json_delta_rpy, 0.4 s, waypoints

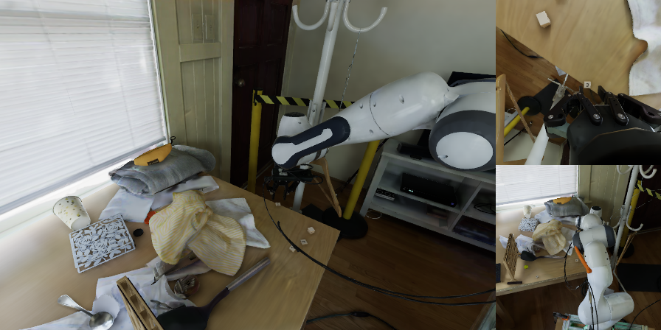R 707 149 43, 2 2 -100, 47 88 3, 41. Camera 146 672 642, 72 -47 -52, -52 -85 5

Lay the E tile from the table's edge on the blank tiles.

{"arm": {"position": {"x": 4.6, "y": 3.0, "z": -10.1}, "rotation": {"roll": -0.5, "pitch": -0.1, "yaw": -1.5}}}
